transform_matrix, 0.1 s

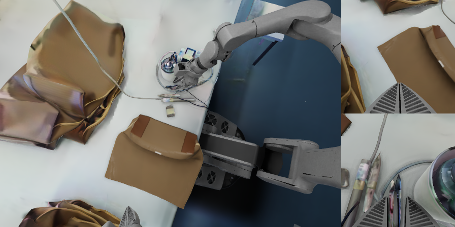R 604 -225 22, 39 19 -90, 45 -89 1, 32. L 599 356 244, 27 -26 -93, -51 -85 9, 0. Camera 523 123 942, 7 -20 -98, -95 -31 0
right matrix: 0.804 0.446 0.392 0.604 0.406 -0.895 0.186 -0.225 0.434 0.009 -0.901 0.022; gripper: 0.032
left matrix: 0.813 -0.514 0.274 0.599 -0.452 -0.853 -0.260 0.356 0.367 0.087 -0.926 0.244; gripper: 0.000

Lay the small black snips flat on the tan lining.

right matrix: 0.807 0.448 0.385 0.601 0.408 -0.894 0.185 -0.225 0.427 0.008 -0.904 0.014; gripper: 0.033
left matrix: 0.813 -0.514 0.273 0.599 -0.452 -0.853 -0.260 0.356 0.367 0.088 -0.926 0.244
